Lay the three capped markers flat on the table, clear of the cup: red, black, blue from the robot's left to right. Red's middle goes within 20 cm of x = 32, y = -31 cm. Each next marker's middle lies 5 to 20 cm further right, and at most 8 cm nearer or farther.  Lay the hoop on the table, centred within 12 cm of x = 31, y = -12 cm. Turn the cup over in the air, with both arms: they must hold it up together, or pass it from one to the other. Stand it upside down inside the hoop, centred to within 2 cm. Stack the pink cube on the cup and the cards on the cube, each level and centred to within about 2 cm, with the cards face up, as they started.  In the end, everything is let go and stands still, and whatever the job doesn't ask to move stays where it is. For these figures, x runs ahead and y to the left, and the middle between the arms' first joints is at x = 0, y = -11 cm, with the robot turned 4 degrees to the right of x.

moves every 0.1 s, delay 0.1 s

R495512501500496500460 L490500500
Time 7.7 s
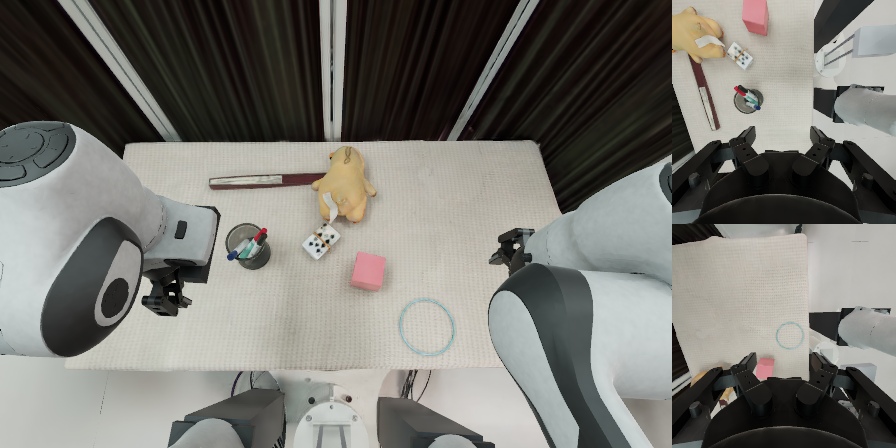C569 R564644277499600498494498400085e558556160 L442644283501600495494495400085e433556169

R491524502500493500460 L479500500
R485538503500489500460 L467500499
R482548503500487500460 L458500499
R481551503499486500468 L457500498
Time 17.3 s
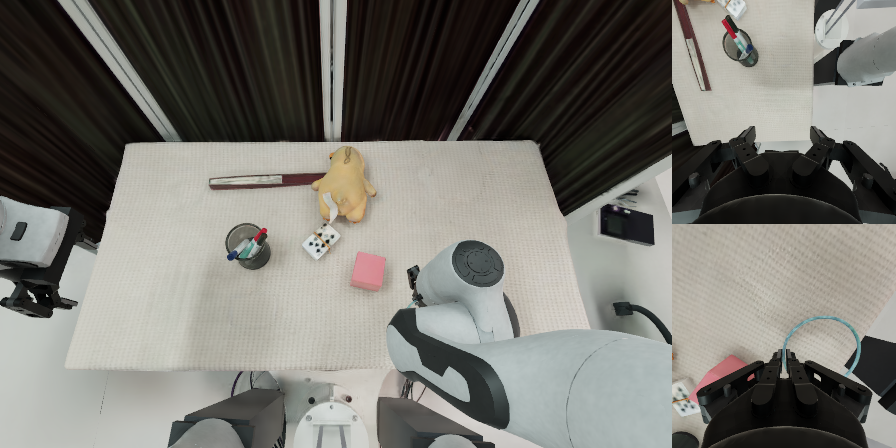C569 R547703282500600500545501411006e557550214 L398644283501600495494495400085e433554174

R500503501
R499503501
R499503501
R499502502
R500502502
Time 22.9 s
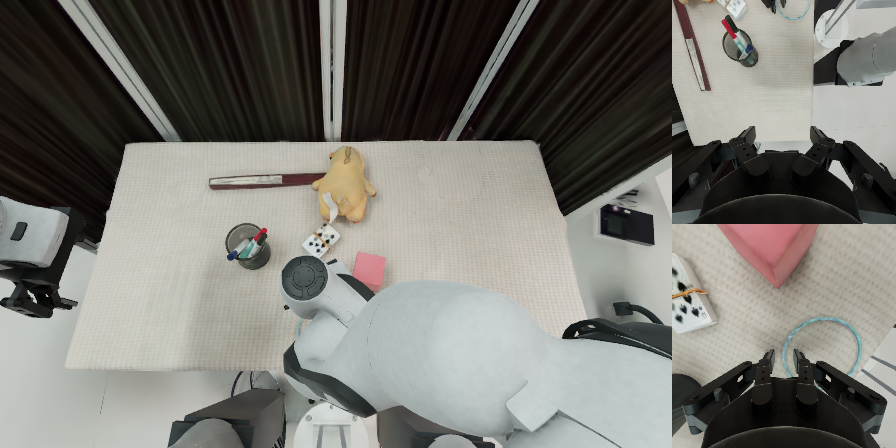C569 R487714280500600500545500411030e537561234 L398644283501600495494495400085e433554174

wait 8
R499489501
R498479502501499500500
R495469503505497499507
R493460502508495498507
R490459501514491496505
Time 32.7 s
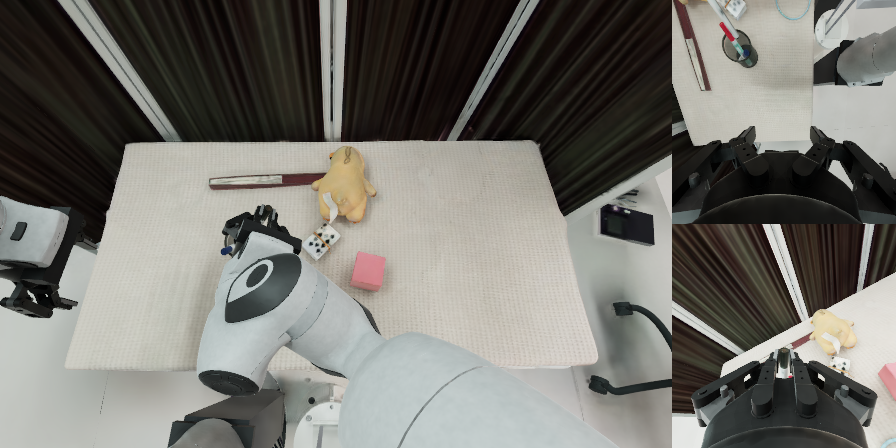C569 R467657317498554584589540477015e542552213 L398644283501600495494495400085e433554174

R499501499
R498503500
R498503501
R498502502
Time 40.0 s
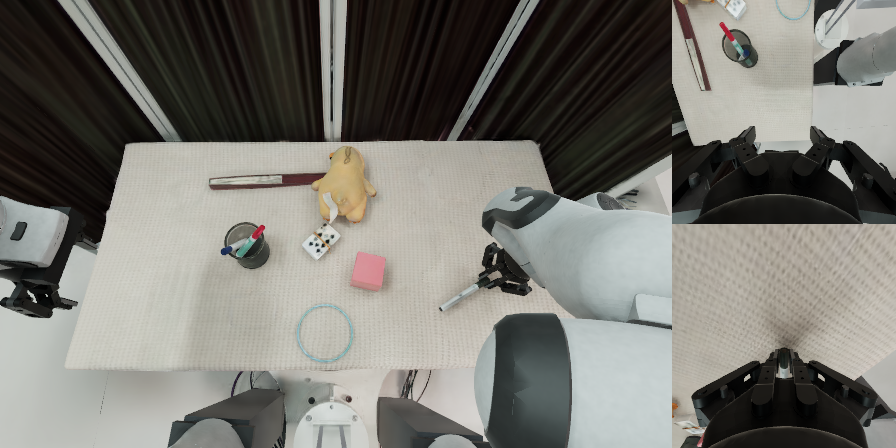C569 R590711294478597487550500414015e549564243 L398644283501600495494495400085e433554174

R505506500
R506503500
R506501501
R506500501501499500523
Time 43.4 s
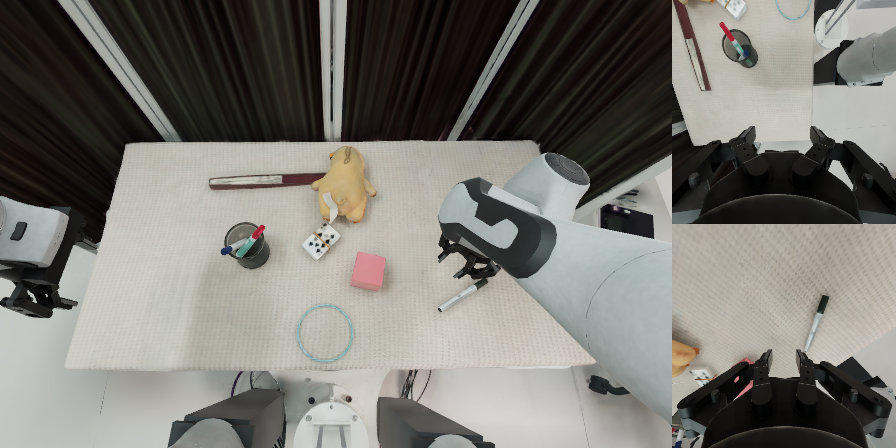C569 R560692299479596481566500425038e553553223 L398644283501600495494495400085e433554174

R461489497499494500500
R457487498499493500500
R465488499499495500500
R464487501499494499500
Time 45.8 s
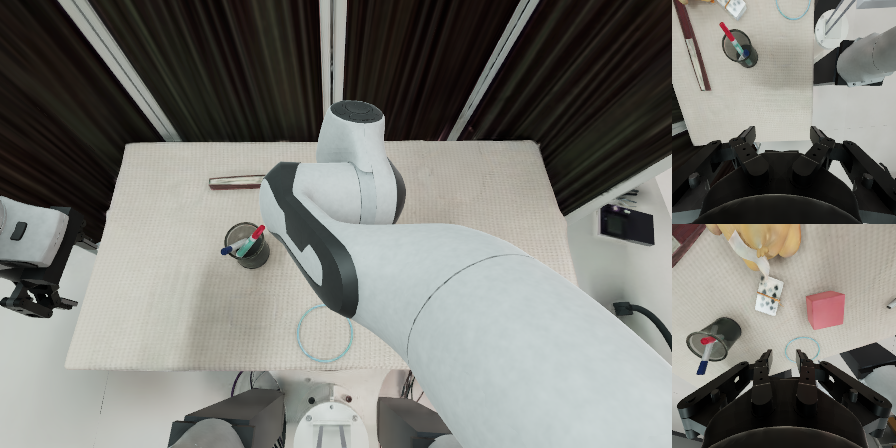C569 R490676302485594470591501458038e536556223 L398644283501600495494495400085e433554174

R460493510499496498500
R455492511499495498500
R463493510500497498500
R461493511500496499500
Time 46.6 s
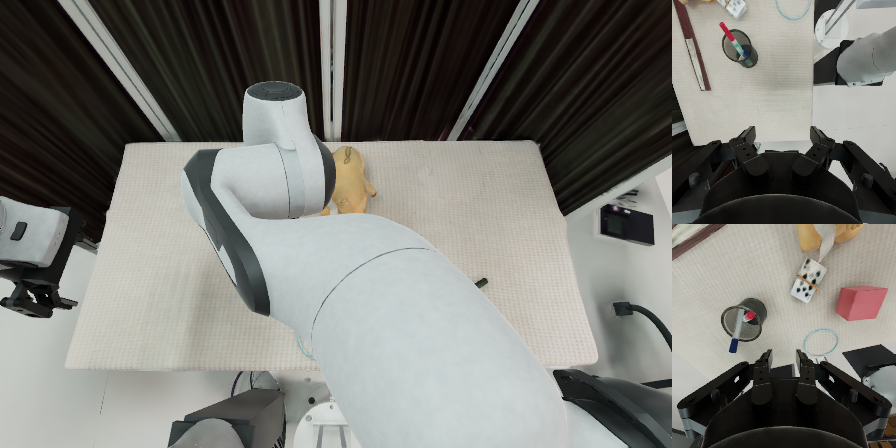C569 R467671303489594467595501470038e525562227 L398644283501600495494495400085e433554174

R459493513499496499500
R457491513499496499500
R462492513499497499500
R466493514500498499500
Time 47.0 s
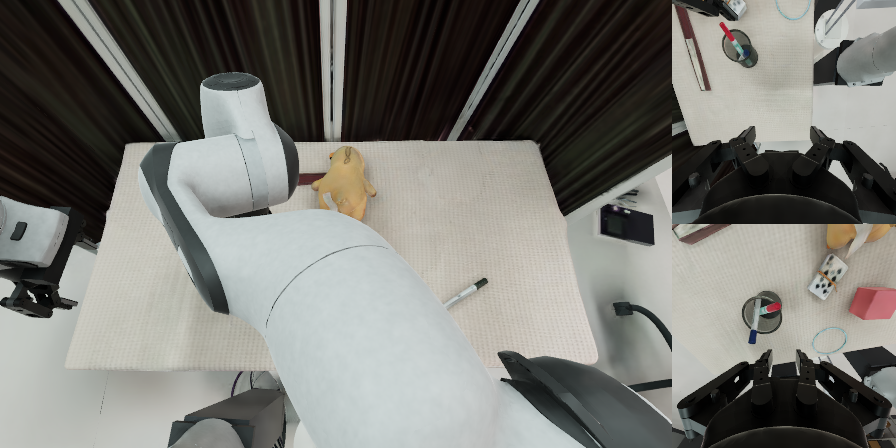C569 R455669304491593466597501477038e520567230 L398644283501600495494495400085e433554174

R471494513500498499500
R474494513
R477494512500499499500
R481495512
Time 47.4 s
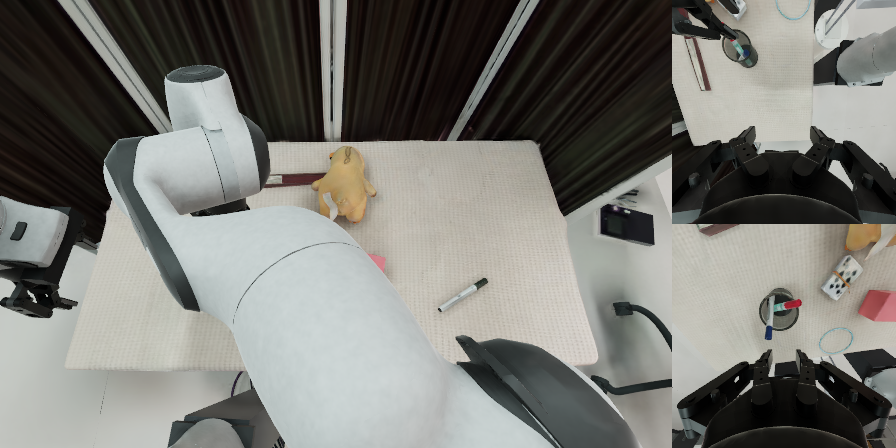C569 R448668305493593465598500481038e516571232 L398644283501600495494495400085e433554174

R484495511
R486495511500501500500
R487495510
R488495510500501500500
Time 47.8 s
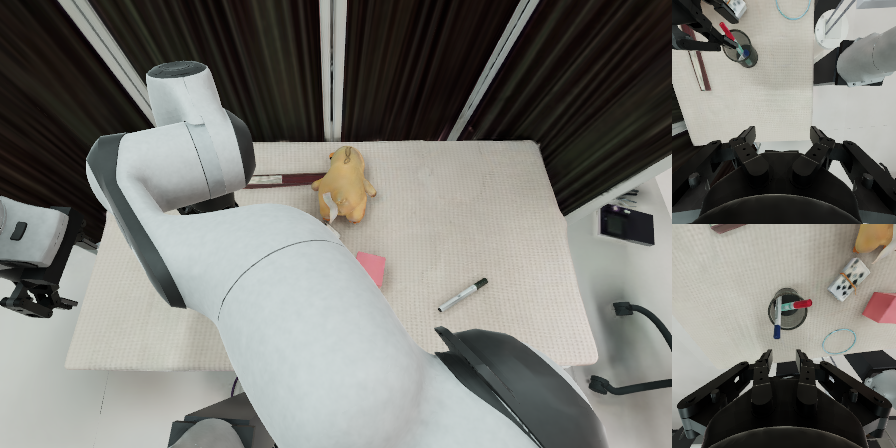C569 R444667306494593465599500483038e514573233 L398644283501600495494495400085e433554174

R488495509
R490495509
R492496508
R495496508
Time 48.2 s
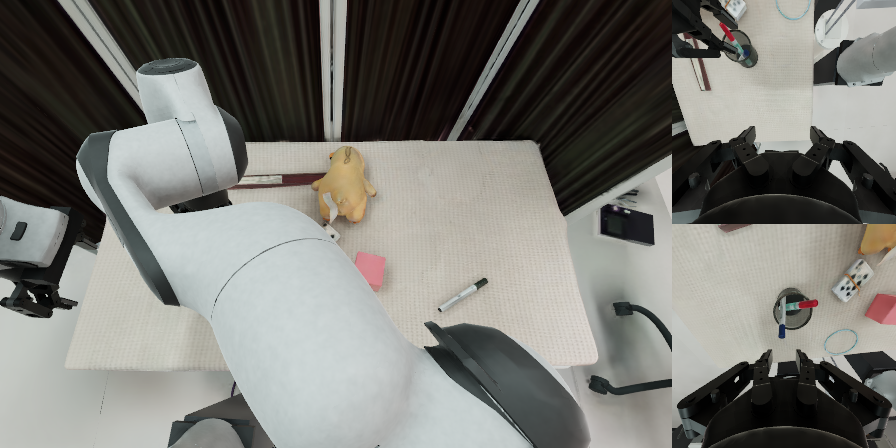C569 R442667306494593465599501484038e513575234 L398644283501600495494495400085e433554174

R496496508
R497496507
R497496507
R498497506
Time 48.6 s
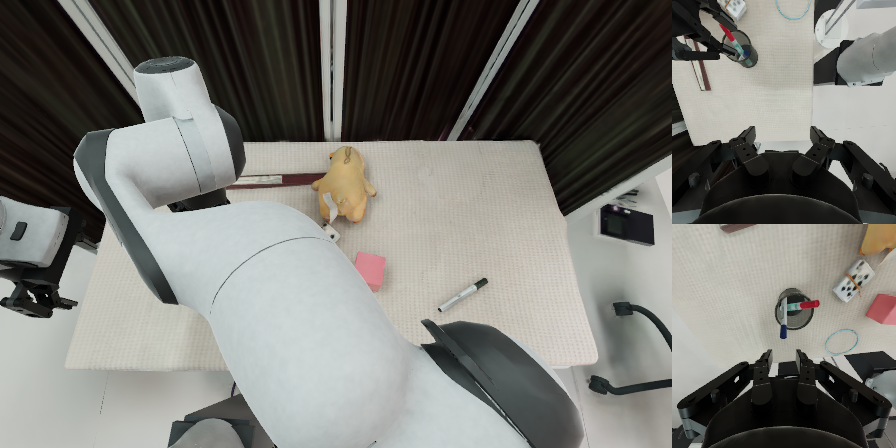C569 R441666307494593465599501483038e513575235 L398644283501600495494495400085e433554174

R499498505
R499499502
hold
hold
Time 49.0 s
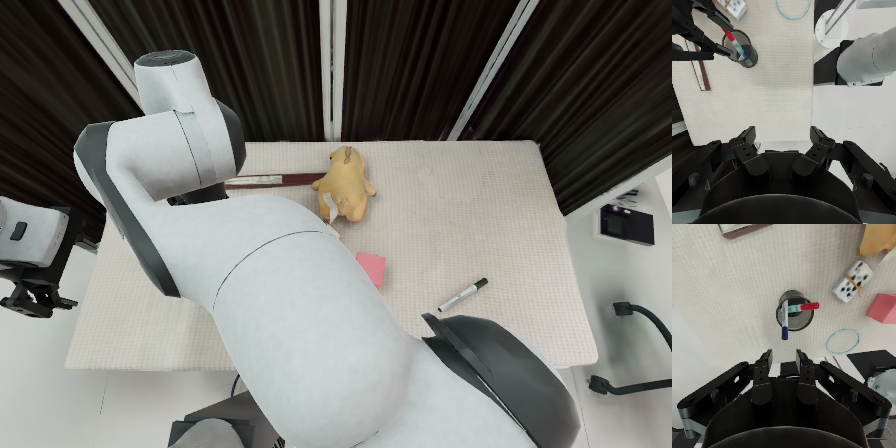C569 R441666308493593465598501482038e513576236 L398644283501600495494495400085e433554174

hold
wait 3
R502510501
R502519502500500499500
R502531502
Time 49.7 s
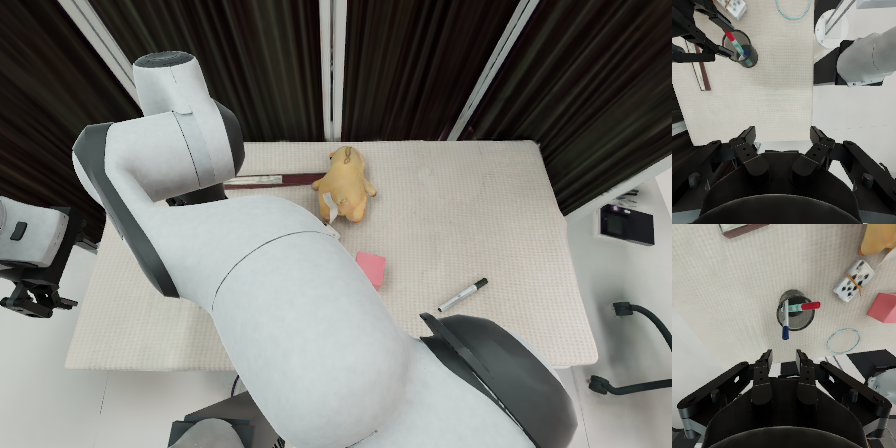C569 R440667308493593464598500482038e512577236 L398644283501600495494495400085e433554174

R502540503500500499500
R500543502
R499542499
R499535496
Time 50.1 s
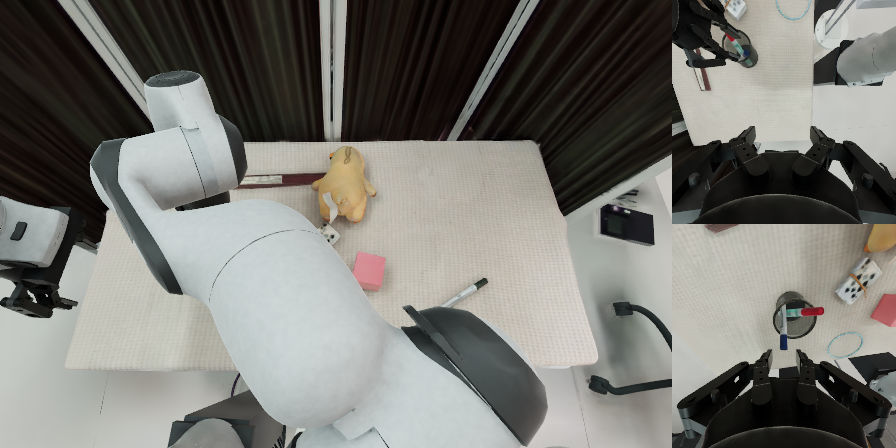C569 R441678308496593464598497481038e510580238 L398644283501600495494495400085e433554174

R498529493
R498521493
R499515494500499503500
R499510496500499503500
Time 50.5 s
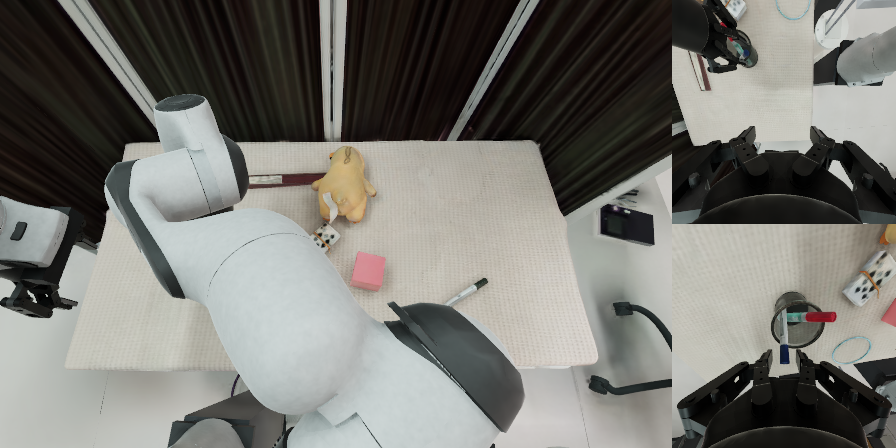C569 R441686306497593463598496481038e509582239 L398644283501600495494495400085e433554174

R499506498501499503500
R499504499501499503500
R499503499501499504500
R499503499501499503462
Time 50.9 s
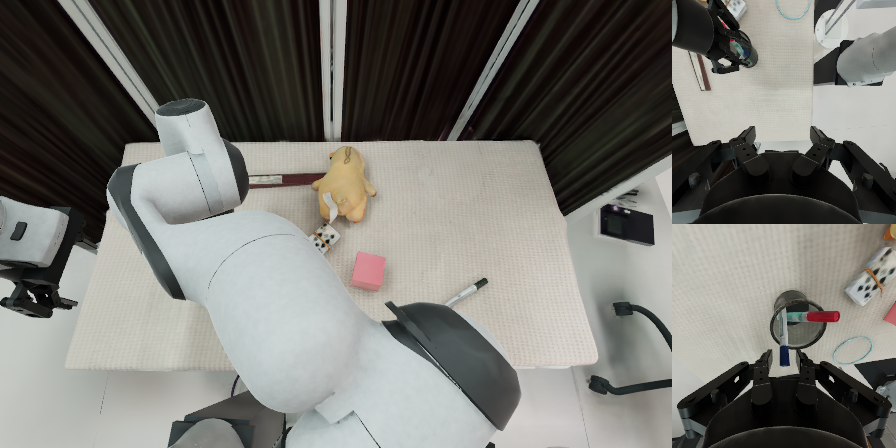C569 R441686306497593463598495481038e508583239 L398644283501600495494495400085e433554174

R499503499501499503462
R500502499501499503466
R501500498500499502475
R501499498500500502485
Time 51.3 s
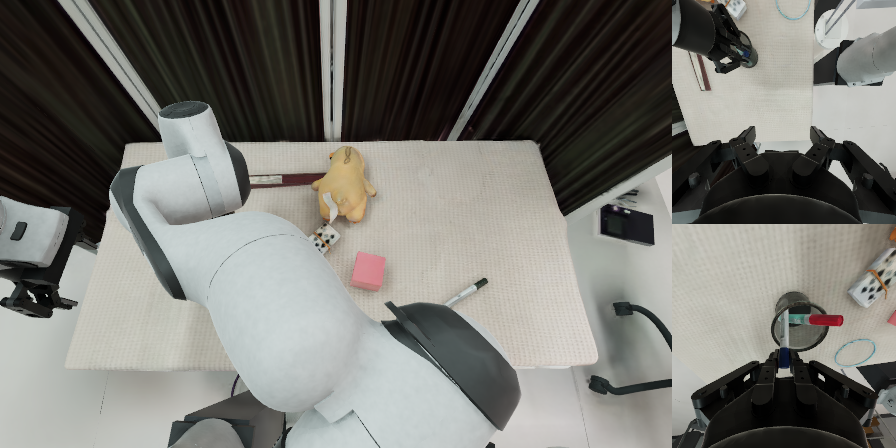C569 R440687306495593464598498482015e509583239 L398644283501600495494495400085e433554174

R501499498500500501485
R501499498500500501485
R501499498
R500499499
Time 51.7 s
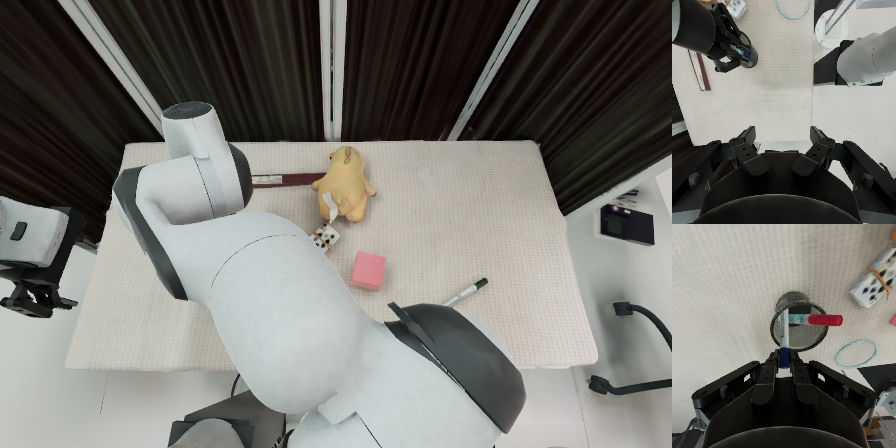C569 R440687306494593464598499482015e509582239 L398644283501600495494495400085e433554174

hold
hold
R500493498
R499487496
R499475492
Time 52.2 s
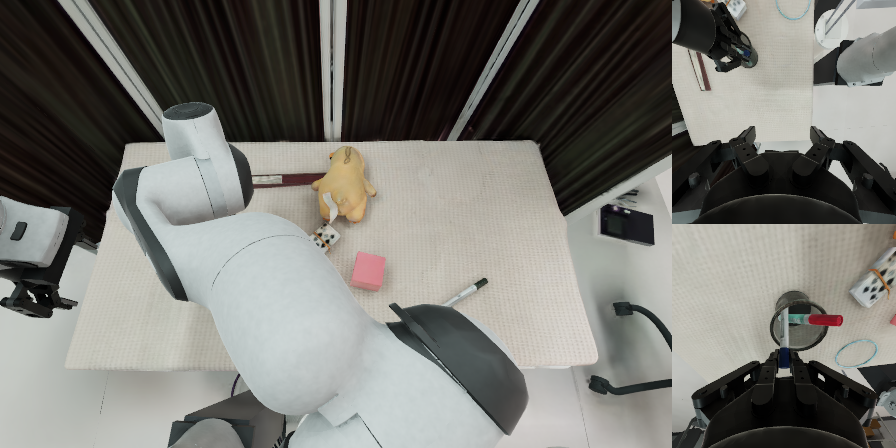C569 R440687305494593464598499482015e510581238 L398644283501600495494495400085e433554174

R499465489
R499452485
R500442482500501497490
R502440482500501496490
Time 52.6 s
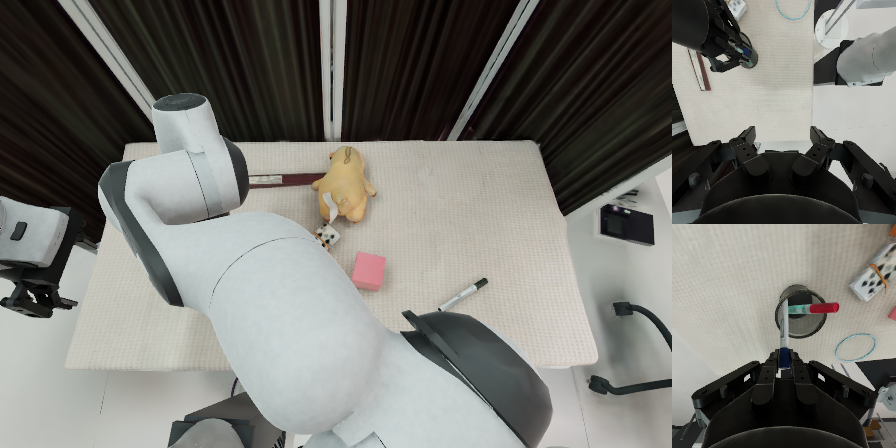C569 R438676302491593463598503482015e512576235 L398644283501600495494495400085e433554174

R505441484501501495490
R507454489501501495490
R508467494501501495490
R509483498501501494490
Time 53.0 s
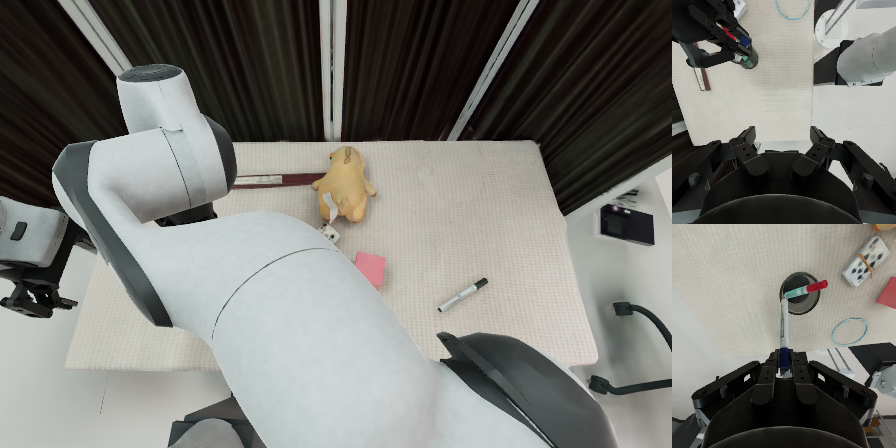C569 R436660298490592463598504482015e516571232 L398644283501600495494495400085e433554174

R509495500501501494490
R509501501501501494490
R508502501501501494490
R508501502501501494490
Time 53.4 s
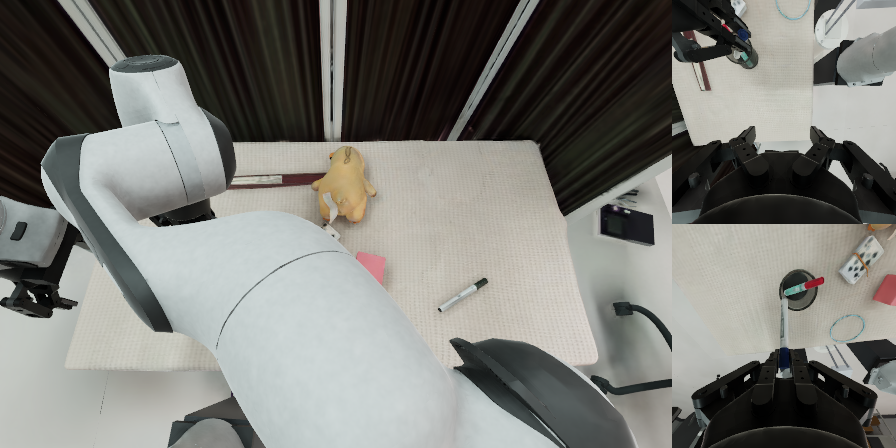C569 R437658298490592463598503482015e517569231 L398644283501600495494495400085e433554174

R507500503501501494490
R505499502501501495490
R502498502501501497490
R500498502
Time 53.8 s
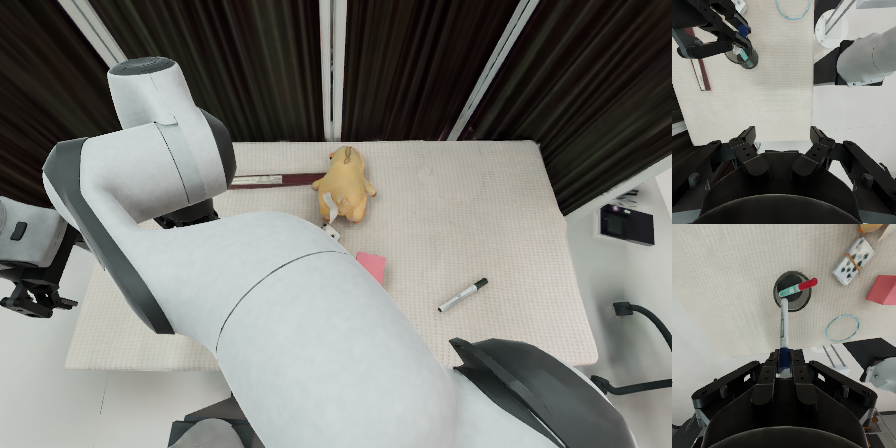C569 R439659298494593464598499481015e517569231 L398644283501600495494495400085e433554174

R499498502
R499499501
hold
hold
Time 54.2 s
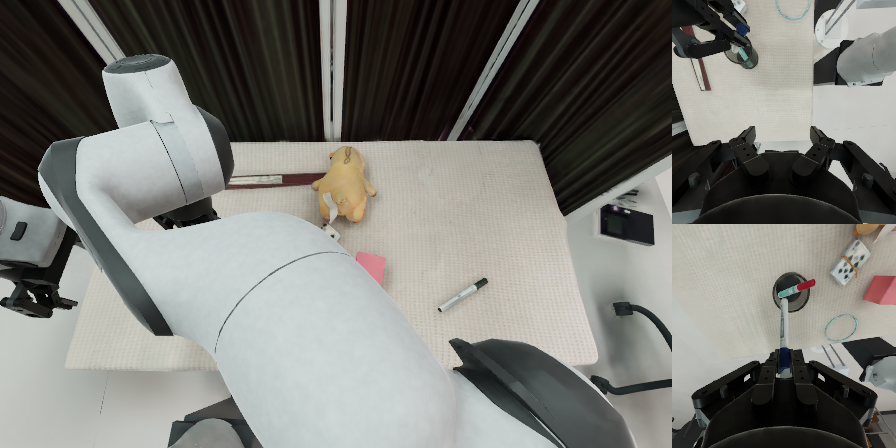C569 R439658298494593464598499481015e517569231 L398644283501600495494495400085e433554174

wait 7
R511502508502502498490
R523502514504504497490
R536503519506506496490
R545503520508507496490
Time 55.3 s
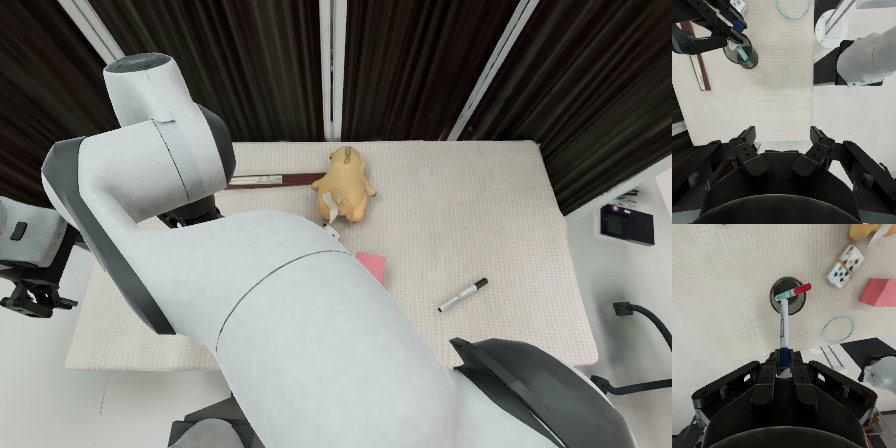C569 R443659301497594467598496479015e518569231 L398644283501600495494495400085e433554174

R549502517509508496490
R551501511509508496490
R552500506509508497490
R553501503509508497490
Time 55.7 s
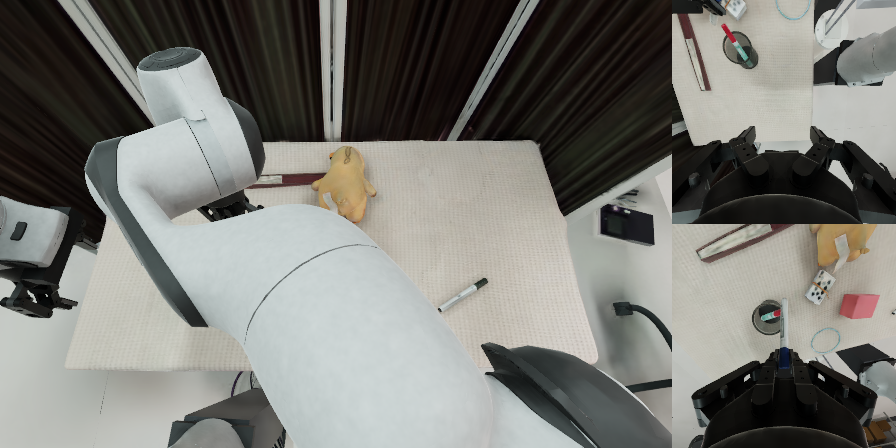C569 R456661308502597475596491472015e522566229 L398644283501600495494495400085e433554174

R542500499507507498490
R542501496507507498490
R544503495508507498490
R549504495509507498490
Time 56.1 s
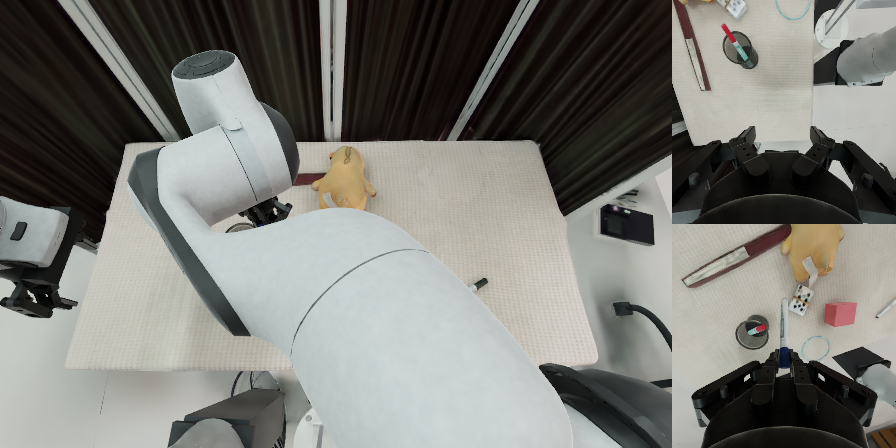C569 R469661311505598482593489465015e528561226 L398644283501600495494495400085e433554174

R541504493507506499490
R542504491507506499490
R544504491508506498490
R548506491509507497490
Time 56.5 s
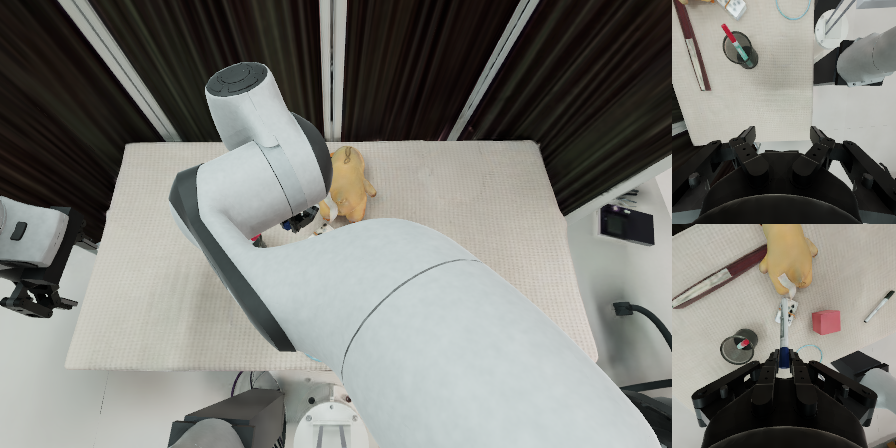C569 R481663312509599488590487459015e533557223 L398644283501600495494495400085e433554174

R540505490507506499490
R540505488507506499490
R542506488507506499490
R547507488509507498490
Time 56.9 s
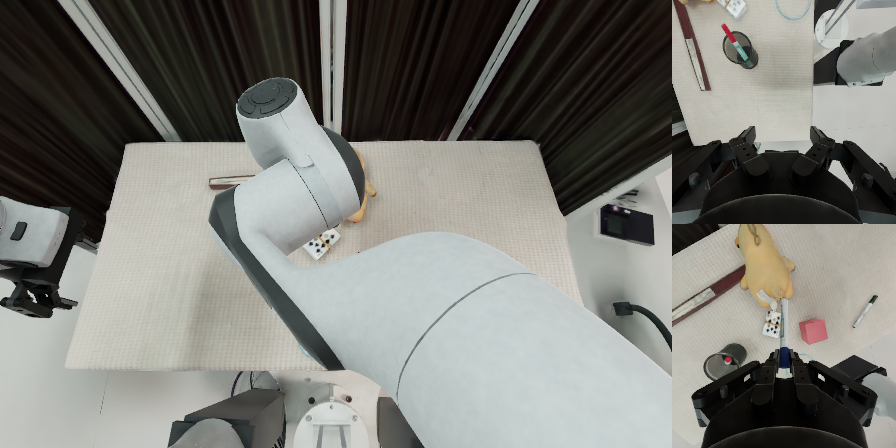C569 R492664312513599494587486453015e539555220 L398644283501600495494495400085e433554174

R539506488507505499490
R540507487507505500490
R542508486507506500490
R547510486509507499490
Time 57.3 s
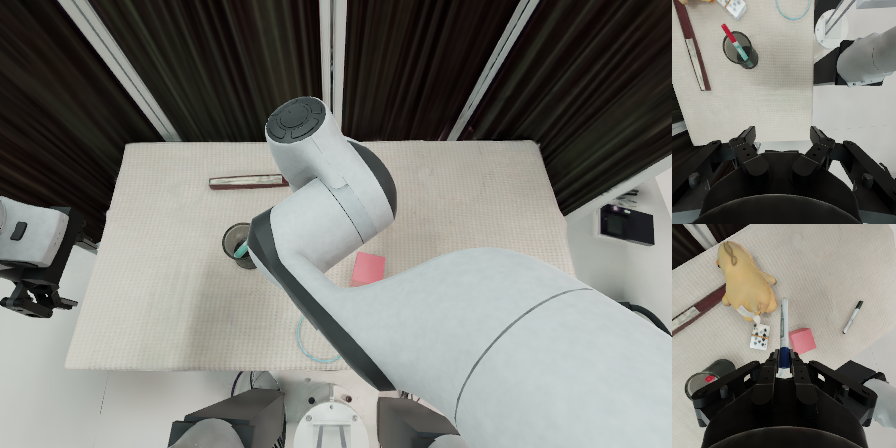C569 R505666312518598501583485446015e546552217 L398644283501600495494495400085e433554174

R538508486507505500490
R538509484507505500490
R539509484507505500490
R544511484508506499490
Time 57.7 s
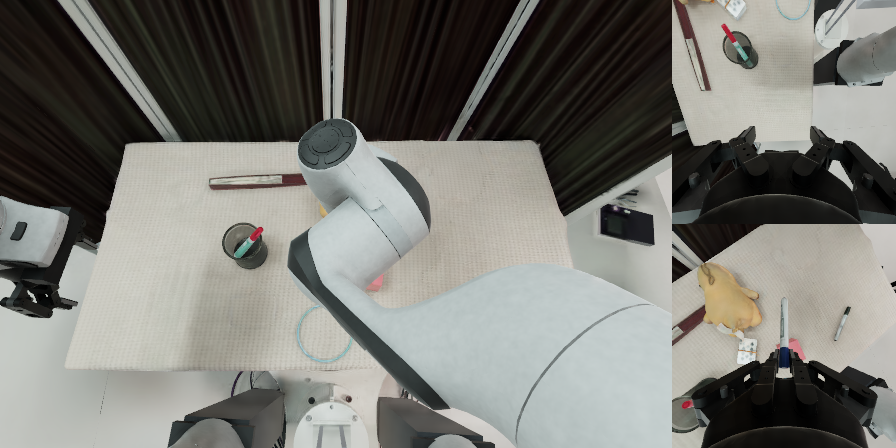C569 R518668312524597507578485440015e552550214 L398644283501600495494495400085e433554174

R536510484507505500490
R536511482507505500490
R537512481508505500490
R541514481509506499490
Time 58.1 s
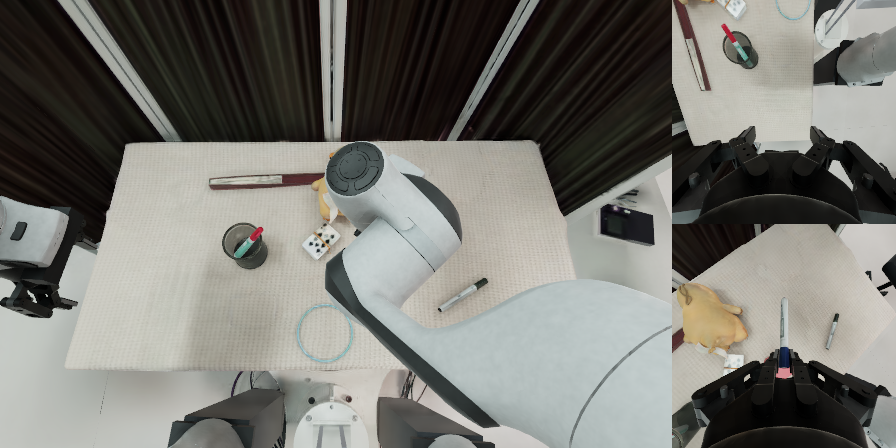C569 R530671310529595512574485434015e557549211 L398644283501600495494495400085e433554174

R532512481507504501490
R533513480506505501490
R534513480507505501490
R538515480508505500490
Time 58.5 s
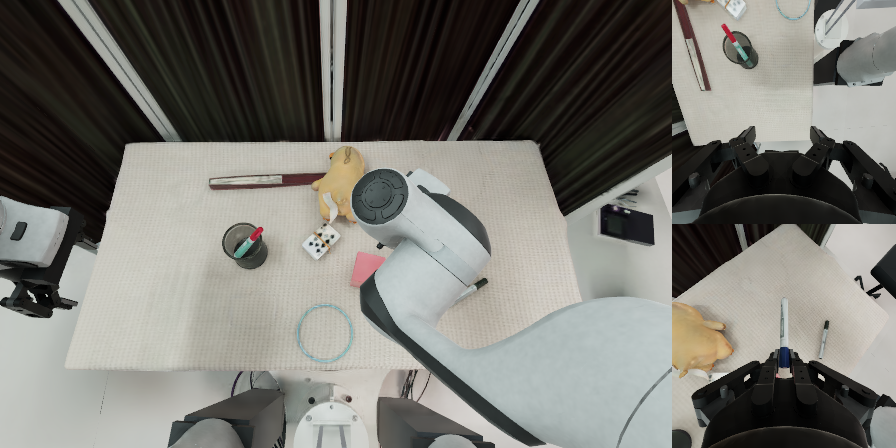C569 R542674308535592517569487429015e561549209 L398644283501600495494495400085e433554174

R530514480507504501490
R530515478507504501490
R530516477507505501490
R534518476508505500490
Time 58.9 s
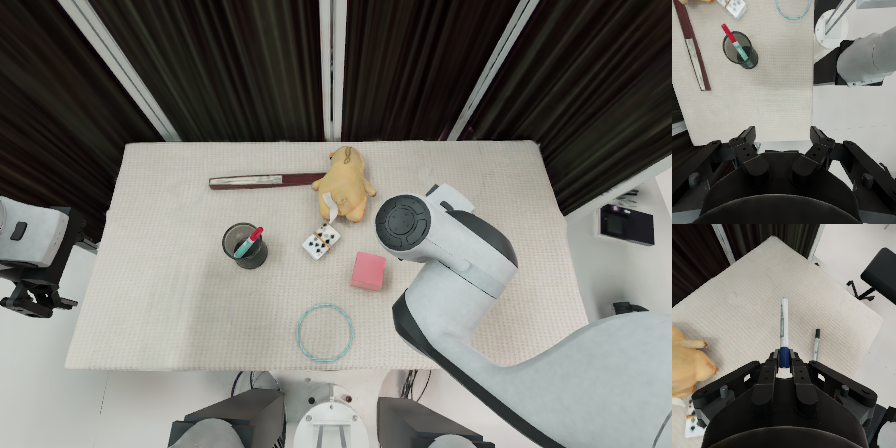C569 R553676306540589521565489424015e563549207 L398644283501600495494495400085e433554174

R526516478506504501490
R527518476506504501490
R527519476507505501490
R531521474508505501490
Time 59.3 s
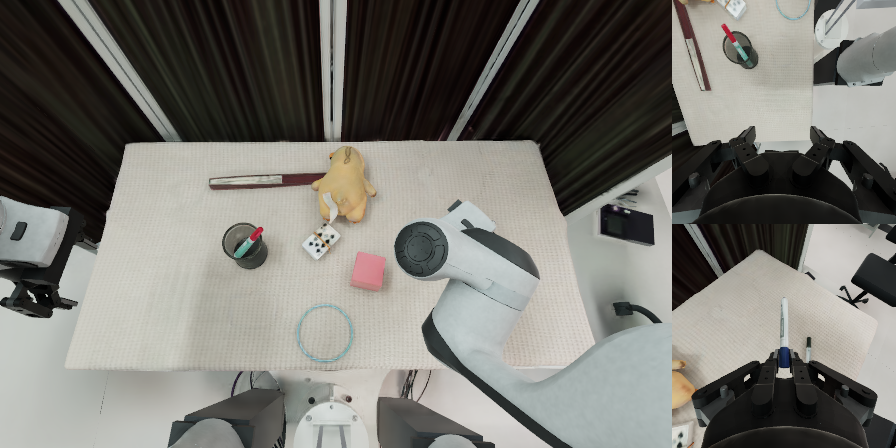C569 R564680304546585525559491420015e565549206 L398644283501600495494495400085e433554174

R523519476506504502490
R523522474505503502490
R523524474504503502490
R527528472505504502490
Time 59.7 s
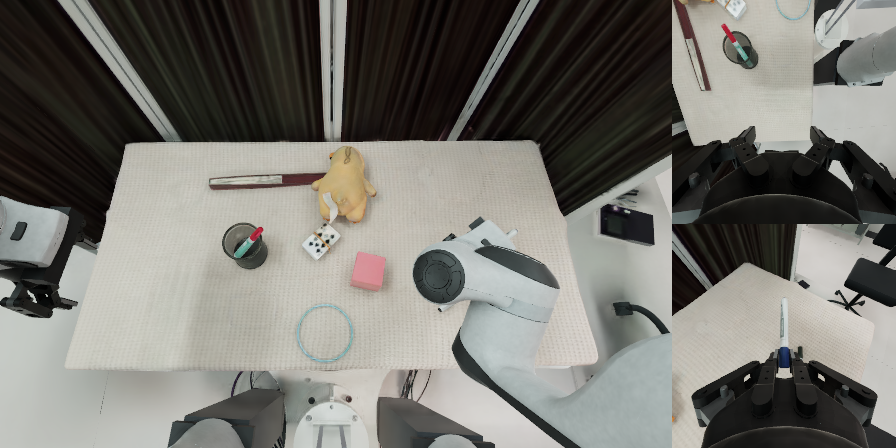C569 R577684300551581529555496416015e566549206 L398644283501600495494495400085e433554174

R520526474503503503490
R519530472501502503490
R518532471500501504490
R521536468500501504490
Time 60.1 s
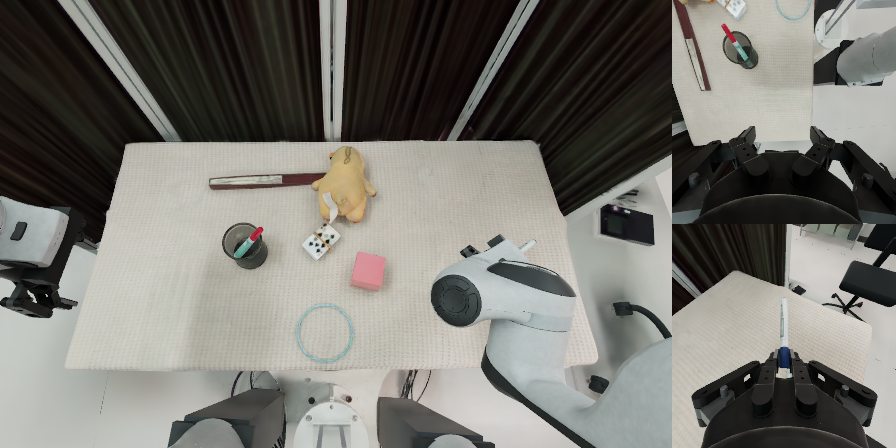C569 R586689295554578531552498415015e567549208 L398644283501600495494495400085e433554174

R515532471499501504490
R513535469498501505490
R510536470498500505490
R509537470498500505490
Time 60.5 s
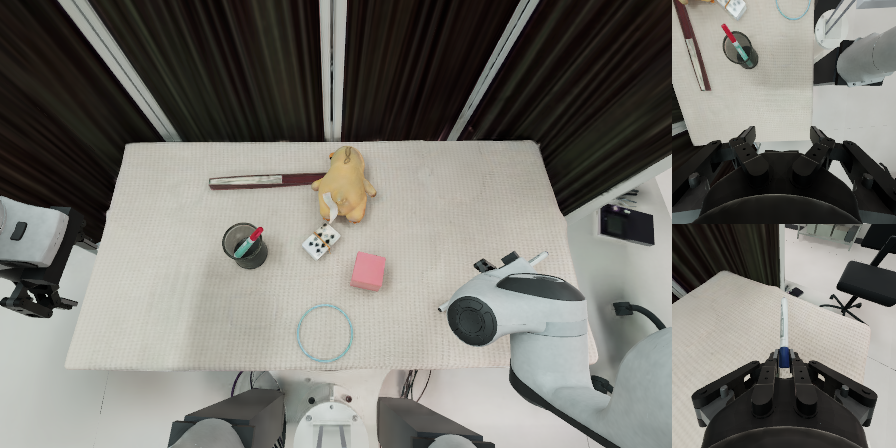C569 R594696290555577533552499414015e565550214 L398644283501600495494495400085e433554174

R505532472497501505490
R501531476497501505490
R497528481497500506490
R496527483497500506490
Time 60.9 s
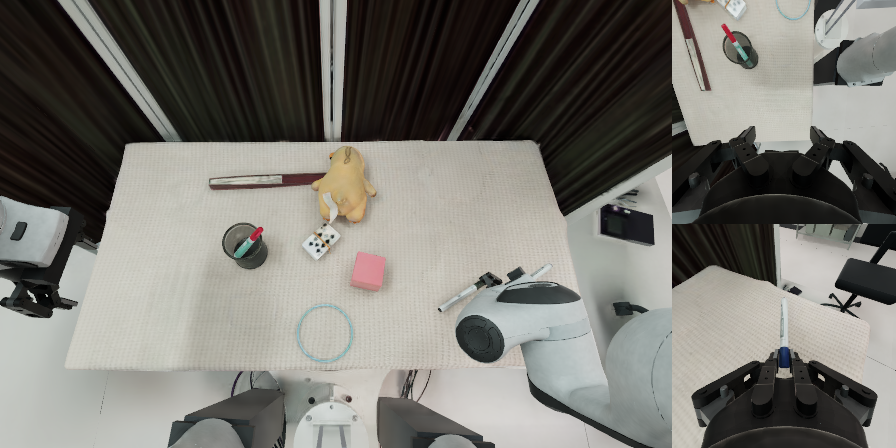C569 R599702285555577533551500414015e563552220 L398644283501600495494495400085e433554174

R495525483497500505490
R495523484497501505490
R492520485497500505490
R490519487496500505490
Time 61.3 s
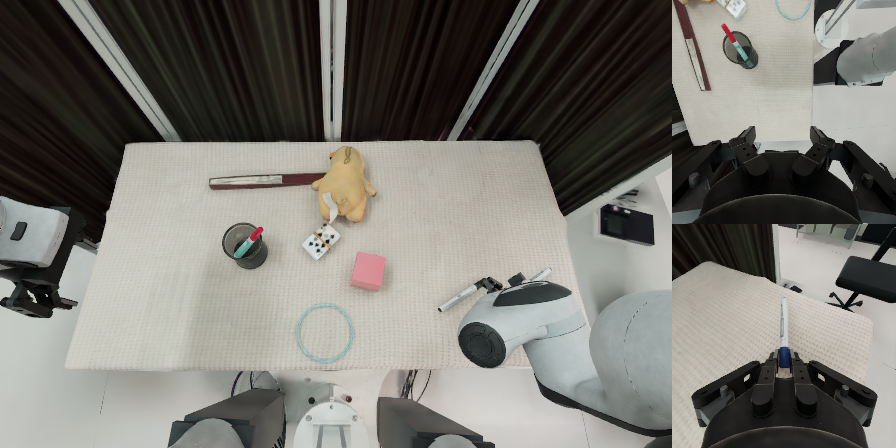C569 R600706284555576533551500414015e561554226 L398644283501600495494495400085e433554174

R489519487496500505490
R489520487497500506490
R489518487497500506490
R489516487496501505490
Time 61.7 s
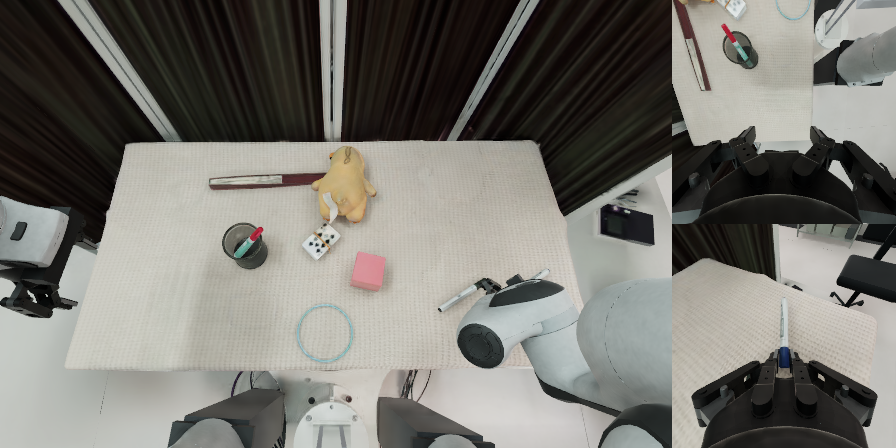C569 R601709284555577533552500414015e560555229 L398644283501600495494495400085e433554174

R489514487496501505490
R488512487496501505490
R488511487497501505490
R488510486497501505523
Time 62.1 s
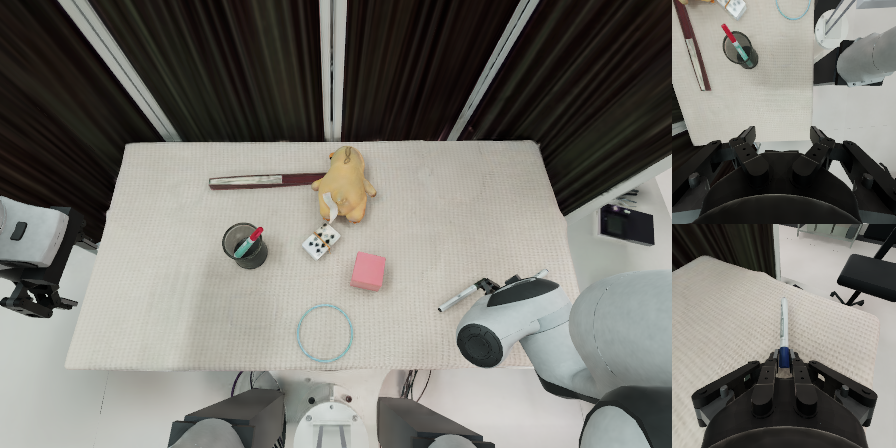C569 R600710284554577533552500414015e559556231 L398644283501600495494495400085e433554174

R491508488497501504523
R494506490498501503523
R497503493499500502514
R499501496500500501505
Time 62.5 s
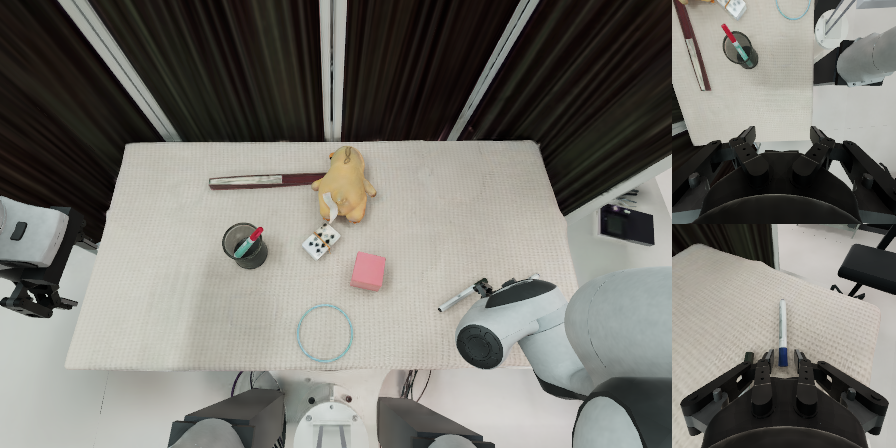C569 R598712281552580530551500414038e559557232 L398644283501600495494495400085e433554174

hold
hold
R499498501
R499498501
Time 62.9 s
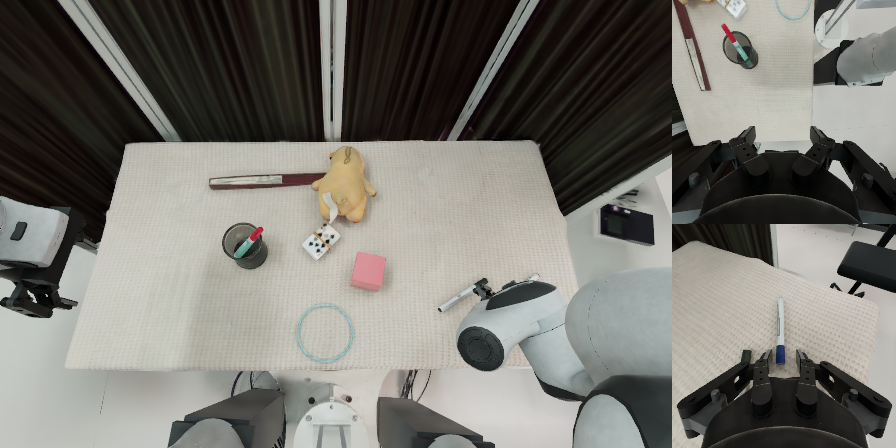C569 R598713280552580530551500414038e559557233 L398644283501600495494495400085e433554174

R499498501
R500498501
R500498501
R500498501
R500498501
R500498501
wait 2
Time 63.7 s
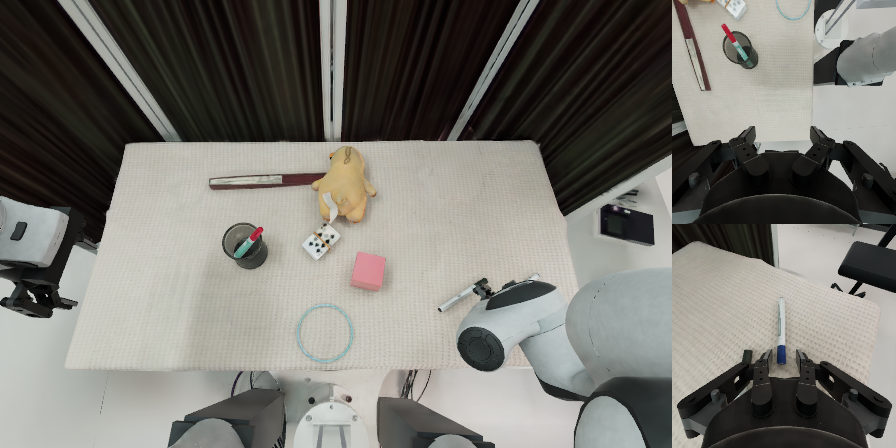C569 R598712281551580531551500414038e559556232 L398644283501600495494495400085e433554174

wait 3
R499491498
R498482498
R491469499
R485458499499501500500
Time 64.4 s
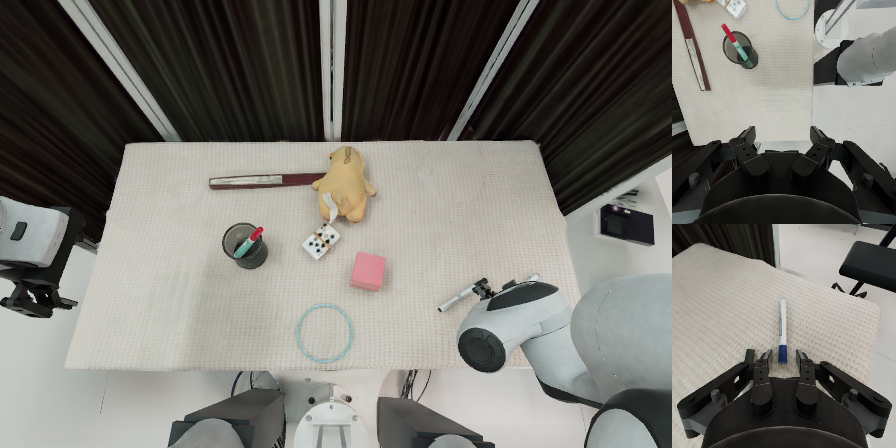C569 R597710281551580531552500414038e561554227 L398644283501600495494495400085e433554174

R473458501498501502500
R463461502498501503500
R463469501498501503500
R459478502497501503500
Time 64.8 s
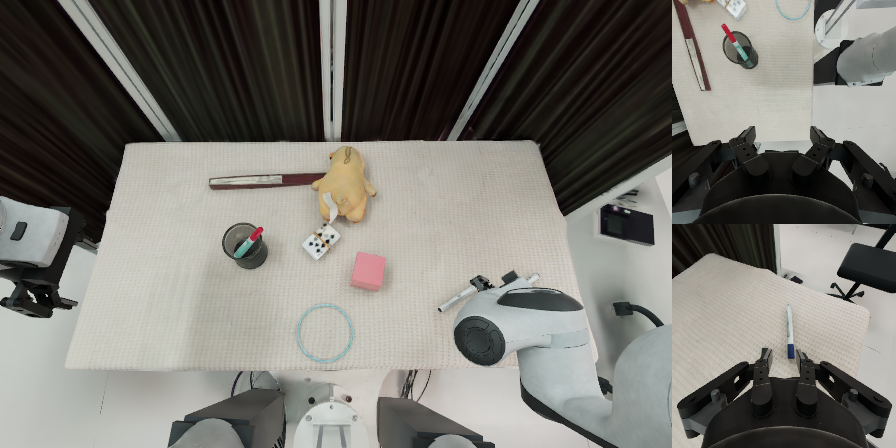C569 R589699283549582530550502413038e566550212 L398644283501600495494495400085e433554174

R456484503496501503500
R453488505496501503500
R464493504496500502500
R464494504496501502500
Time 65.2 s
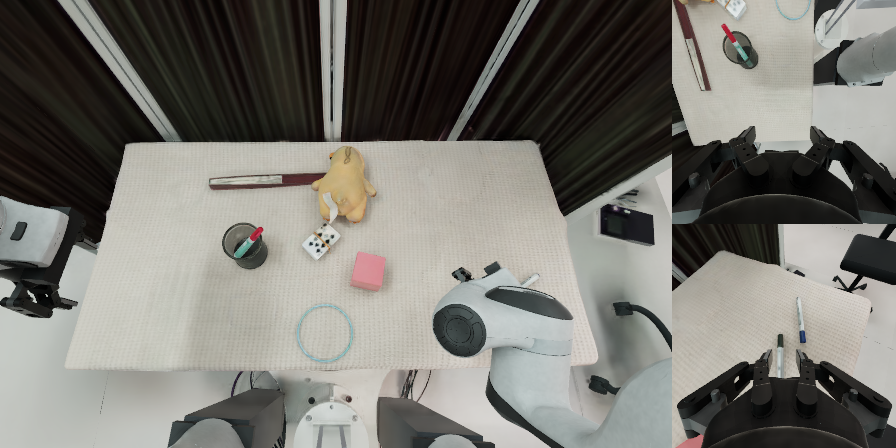C569 R576694286546584529549503413038e567549205 L398644283501600495494495400085e433554174

R463493505495501503500
R458491508495502503500
R465492509496501502500
R464492511497500502500
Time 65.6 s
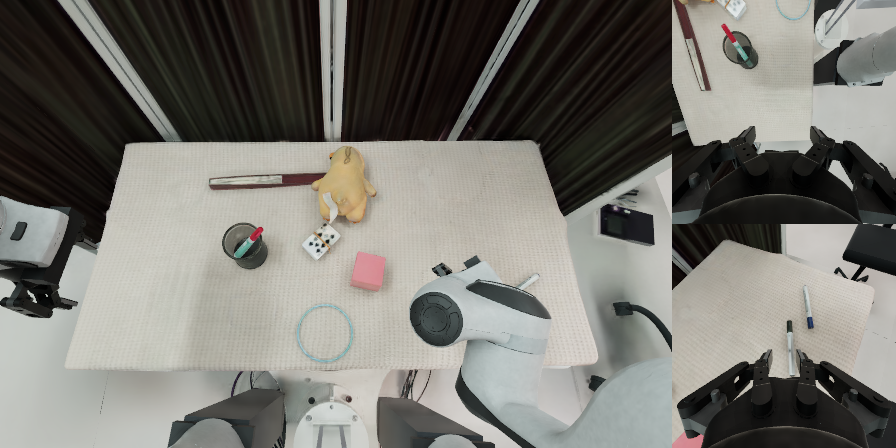C569 R565692287543587526548503412038e566549204 L398644283501600495494495400085e433554174

R462492511496501502500
R457491512495501503500
R464493511496501502500
R462493511496501502500
